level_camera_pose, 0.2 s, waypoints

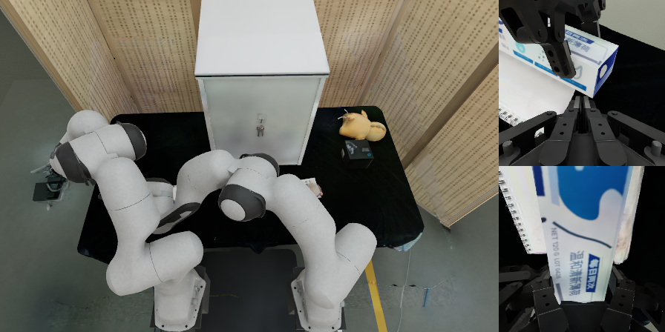R -488 1125 468, -41 90 16, 12 23 -97, 58. L -528 1156 516, 44 69 -58, -79 -1 -61, 4. Camera 1182, 1 86 52, 100 -1 0
R378781367459590516512523403058 L368789379544569442421499439004

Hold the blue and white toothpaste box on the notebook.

R378782367460590516512522403057 L369788378543570444421500439004
